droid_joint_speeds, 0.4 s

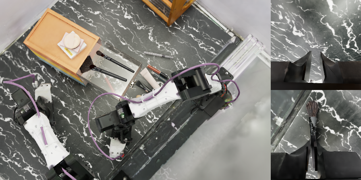R joints 66 119 85 -42 -27 -60, 132 103 25, -32 38 -87, 77 64 -1, 11. L joints -6 111 91 -63 5 34, 368 271 90, 12 -10 -99, -65 -76 0, 20. Camera 46 119 1264, 14 -15 -98, -71 -70 0

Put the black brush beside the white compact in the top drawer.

[-0.01, -0.07, 0.14, -0.21, 0.00, 0.00, 1.00, 0.00, 0.00, 0.00, 0.00, 0.00, 0.00, 0.79]
